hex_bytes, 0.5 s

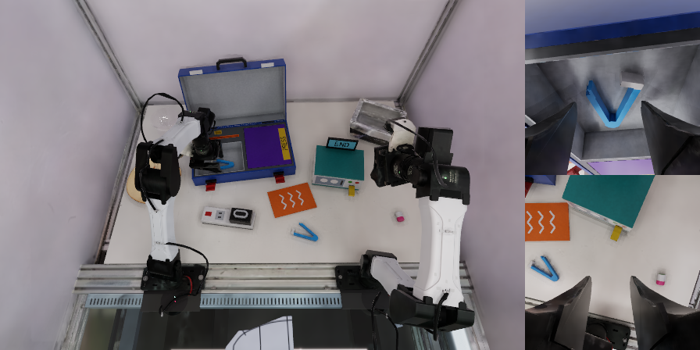R 301 678 398, -18 71 68, 97 0 25, 37. L -194 926 590, 0 100 -1, 2 1 100, 64. Camera 962, -2 86 50, 100 3 0

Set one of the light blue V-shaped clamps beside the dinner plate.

8008008008008008008D07F680080A8017EC8033D3
